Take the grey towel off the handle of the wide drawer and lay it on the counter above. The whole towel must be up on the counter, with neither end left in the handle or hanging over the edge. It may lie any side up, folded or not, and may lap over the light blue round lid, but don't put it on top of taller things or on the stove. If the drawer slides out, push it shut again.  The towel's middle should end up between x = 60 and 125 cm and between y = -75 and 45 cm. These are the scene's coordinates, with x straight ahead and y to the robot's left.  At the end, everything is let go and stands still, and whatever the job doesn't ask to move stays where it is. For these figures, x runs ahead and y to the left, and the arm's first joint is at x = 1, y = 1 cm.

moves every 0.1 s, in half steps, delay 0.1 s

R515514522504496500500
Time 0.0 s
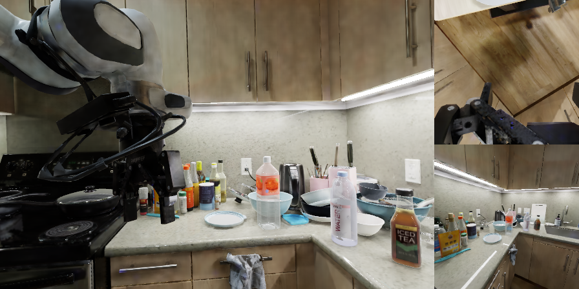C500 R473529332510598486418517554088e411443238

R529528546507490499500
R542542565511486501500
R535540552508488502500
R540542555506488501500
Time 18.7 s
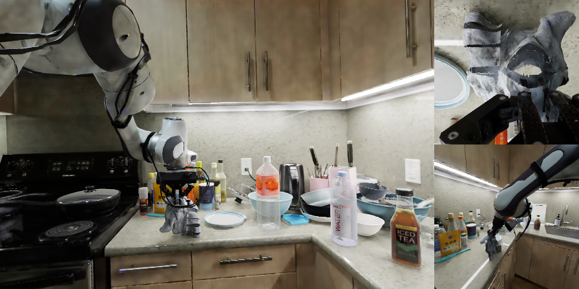C500 R458557465494592539401499488014e445456332

R497536567496504495490
R498544570496504495490
R498552570496504495490
R500542553494504494490
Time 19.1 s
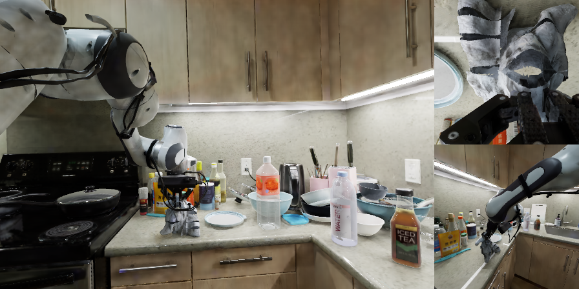C500 R456563475494592539401498488014e445465340

R500550548495504493490
R501550544495504493490
R500548541497504494490
R500536530497504494490
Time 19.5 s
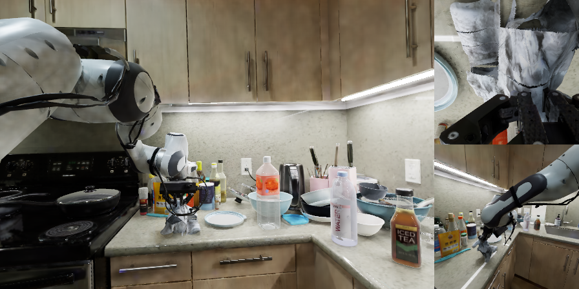C500 R456569481494592539401498489014e445472345

R501532523497504494490
R503528520495504493490
R503526515495502493490
R502526513495502493490
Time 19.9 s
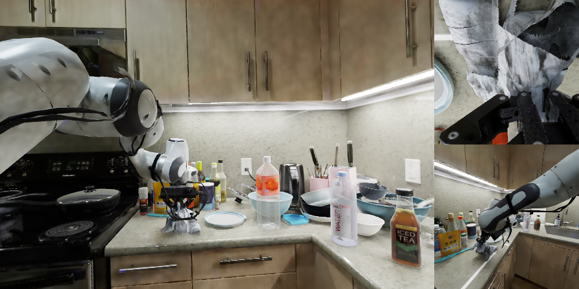C500 R456574484494592539401498489014e445478348

R501526510495502493490
R502526508495502493490
R503528506495502493490
R503528506495502493490
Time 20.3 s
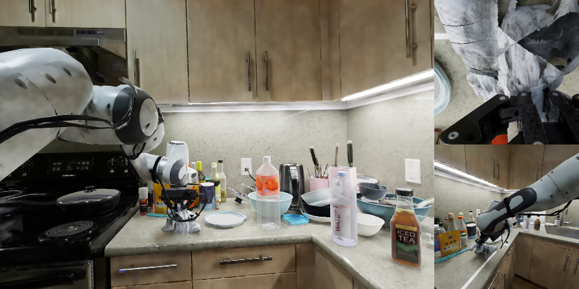C500 R455576487494592539401498489014e445481349

R503524502495504493490
R503518499492502493490
R505514496492502493490
R503512495493502492490
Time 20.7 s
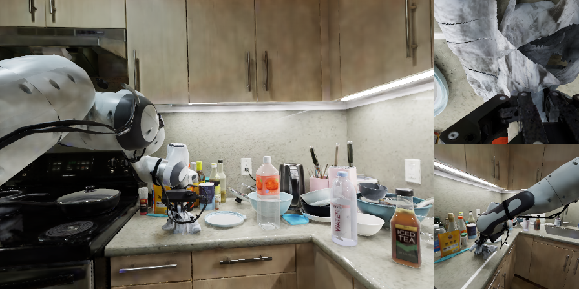C500 R455578488493592539401498489014e445484350

R504510493495502493490
R504510493495504493490
R503508495494502494490
R502506497496502495490
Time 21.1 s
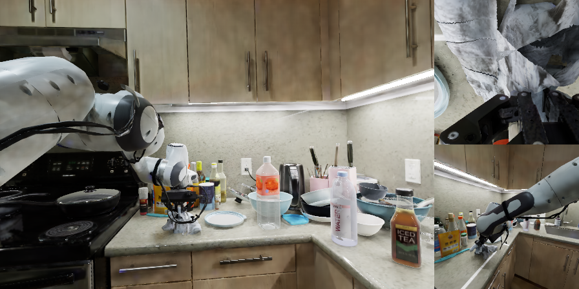C500 R456579487496593538401500489014e445484351

R501504498
hold
hold
R501500498500500500540
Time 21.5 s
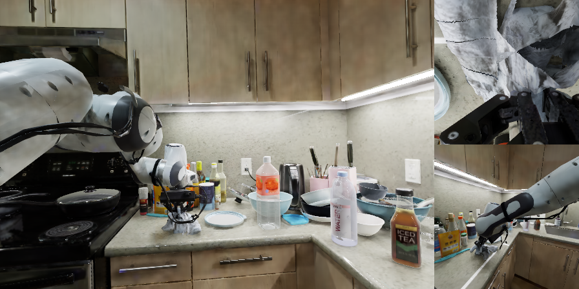C500 R456579487497593537401501490014e444485351

R501498498500500500540
R501496498500500500539
R498492499502500501530
R497480494502500501521
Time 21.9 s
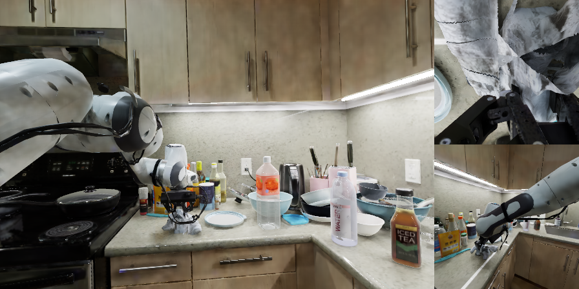C500 R456580487498593536400501490038e444485351

R496470491502500501512
R498434476
R499400461
R500374443
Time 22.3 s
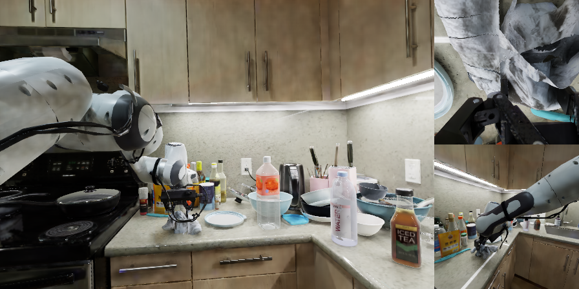C500 R457575487498593538400502490055e444481349

R500364427
R497362416
R494366412
R490408423
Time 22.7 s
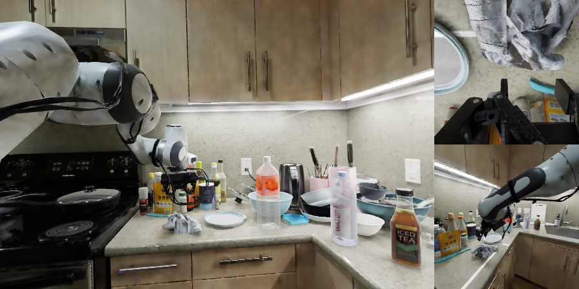C500 R459555482499592538400503491055e444470343

R486448439
R482484454
R483502465
R482504474
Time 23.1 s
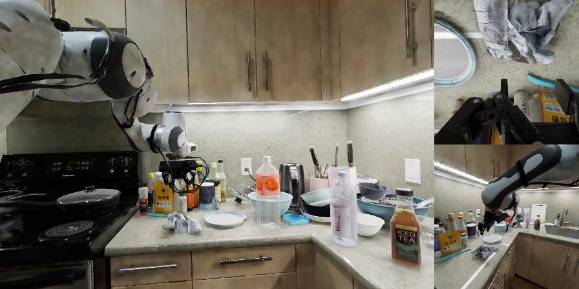C500 R459549477499593537400503491055e444462338

R484496480
R486492483
R491494488
R496498491
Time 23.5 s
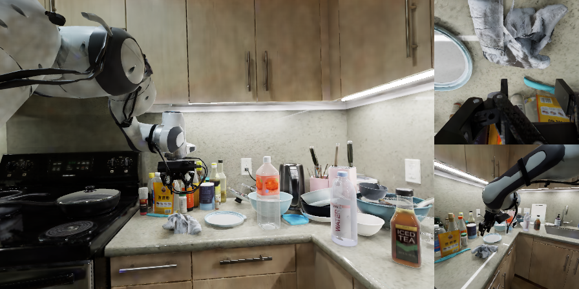C500 R457548475498593537400502490055e444461337

R497504496
R500506500
R500504504
R500502504
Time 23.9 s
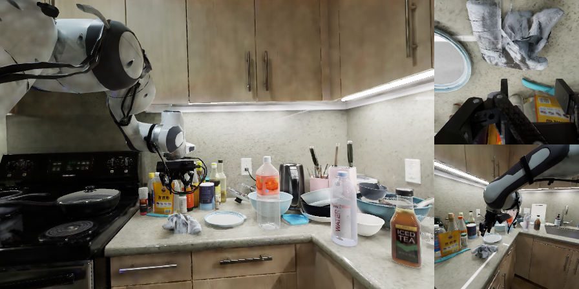C500 R457548474498593537400501491055e444459336

R501500507
R501500507
R502500505
R502500505
R502500505
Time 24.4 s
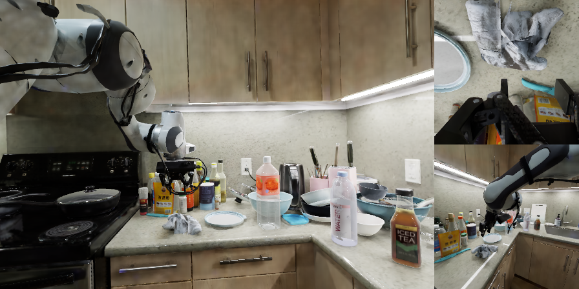C500 R457549474497593537400501490055e444459336

R502500505
R502500505
R502500505
R502500505
R502500505
R500502504
R500504504
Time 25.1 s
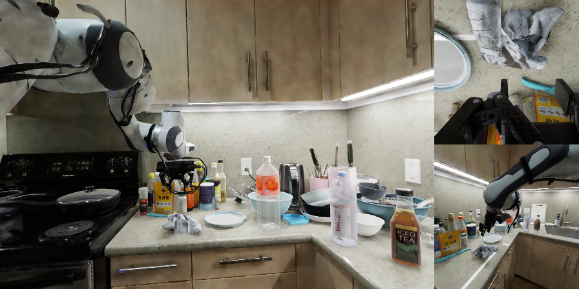C500 R457548475497593537400501490055e444460336

R501504503
hold
hold
hold
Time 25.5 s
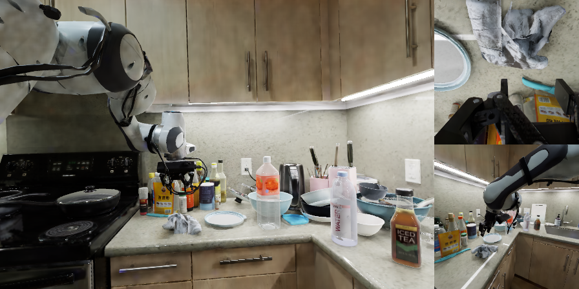C500 R457549475497593537400501490055e444460336

hold
hold
hold
hold
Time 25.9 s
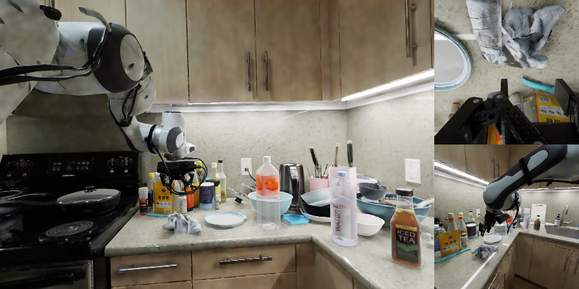C500 R457549475497593537400501490055e444460337

hold
hold
hold
hold
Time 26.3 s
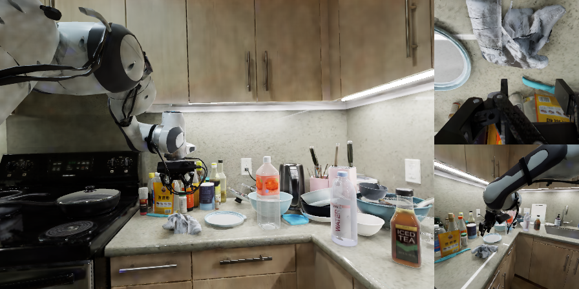C500 R457549475497593537400501490055e444460337

hold
hold
hold
hold
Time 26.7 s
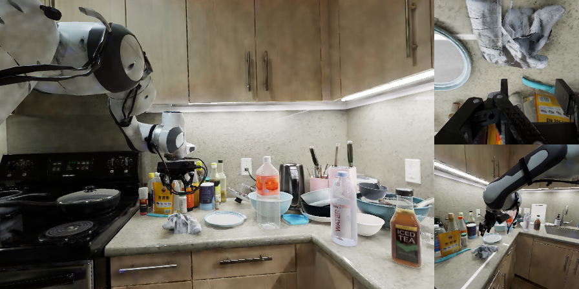C500 R457549475497593537400501490055e444460337

done
